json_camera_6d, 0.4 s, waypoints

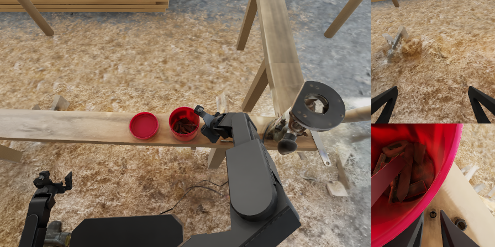R 78 24 768, -37 11 92, 59 -74 33, 23. L -614 248 930, -12 -51 85, 99 -1 13, 99. Base. Camera 732, -3 -41 -91
{"right": {"position": [0.078, 0.024, 0.768], "rotation": [-0.716, -0.667, -0.205, 0.593, -0.736, 0.326], "gripper": 0.023}, "left": {"position": [-0.614, 0.248, 0.930], "rotation": [0.061, -0.859, -0.509, 0.991, -0.008, 0.134], "gripper": 0.099}, "base": [0.000, 0.000, 0.000]}

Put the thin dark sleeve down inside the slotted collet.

{"right": {"position": [0.079, 0.023, 0.771], "rotation": [-0.719, -0.666, -0.201, 0.594, -0.738, 0.319], "gripper": 0.015}, "left": {"position": [-0.614, 0.248, 0.930], "rotation": [0.061, -0.859, -0.509, 0.991, -0.008, 0.133], "gripper": 0.099}, "base": [0.000, 0.000, 0.000]}
